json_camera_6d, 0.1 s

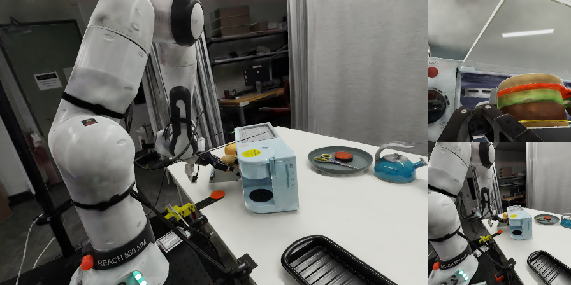R 67 106 943, 85 33 41, -34 -25 91, 73. Camera 492, -18 -93 -32
{"arm": {"position": [0.067, 0.106, 0.943], "rotation": [-0.400, 0.911, 0.104, -0.342, -0.253, 0.905], "gripper": 0.073}}

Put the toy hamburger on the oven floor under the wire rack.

{"arm": {"position": [0.107, 0.107, 0.959], "rotation": [-0.394, 0.914, 0.096, -0.339, -0.242, 0.909], "gripper": 0.033}}
